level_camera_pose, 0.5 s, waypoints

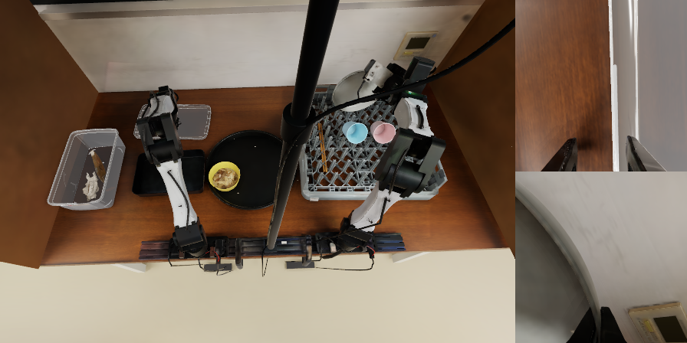R 403 630 720, -17 35 92, 48 -79 39, 4. L -397 898 648, -34 94 0, 6 2 100, 30. Camera 916, -1 88 47, 100 2 0
R601657430483535592548421539004 L401725412466594500506502600030

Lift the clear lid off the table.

R601666434484535592548421538000 L401725412466594501506501600010
